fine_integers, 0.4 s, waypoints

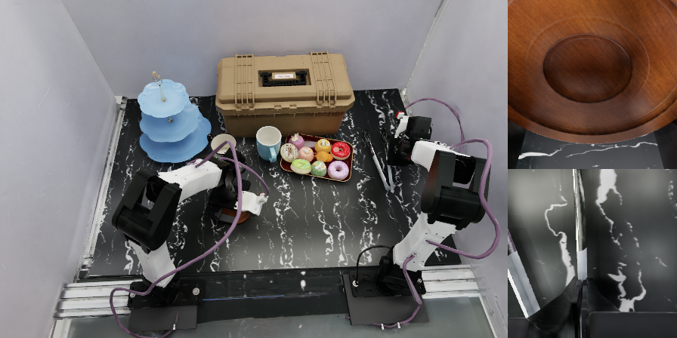R 391 -414 32, 56 -8 -82, -13 -99 0, 2. L 263 155 16, -2 -12 -99, -93 36 -3, 89. Camera -163 50 934, 52 0 -86, -4 -100 -2
39083,-41437,3212,29551,-1954,9212,234,26283,15516,1621,17316,-25155,1428,8895

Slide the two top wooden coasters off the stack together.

39005,-41521,3252,29588,-1766,9231,0,25073,10563,1621,16567,-25529,1144,8780
